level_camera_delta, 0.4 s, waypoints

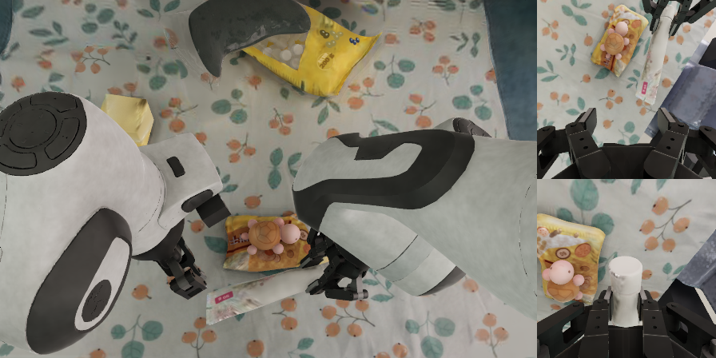R 63 784 231, -44 88 -15, 28 -2 -96, 24. L -103 655 221, 16 98 8, 49 -1 -87, 68. Camera 870, 0 90 43, 100 0 0

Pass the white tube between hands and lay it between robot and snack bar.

R507524450502526497486 L464483487501502501499
